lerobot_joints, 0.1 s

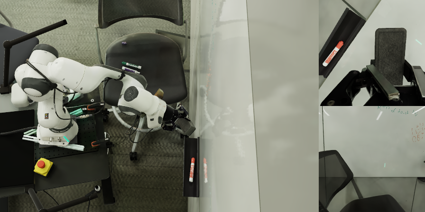R joints -5 -8 -12 -137 9 173 38, 609 -194 340, 66 -16 -73, 70 48 53, 47. Camera 395 -891 1982, 6 44 -90, 99 -14 0
{"j1.pos": -4.8, "j2.pos": -7.7, "j3.pos": -12.3, "j4.pos": -136.8, "j5.pos": 8.5, "j6.pos": 172.8, "j7.pos": 38.4, "grip.pos": 55}

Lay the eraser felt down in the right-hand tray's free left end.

{"j1.pos": -4.7, "j2.pos": 0.6, "j3.pos": -13.7, "j4.pos": -128.7, "j5.pos": 19.0, "j6.pos": 161.1, "j7.pos": 47.2, "grip.pos": 9}
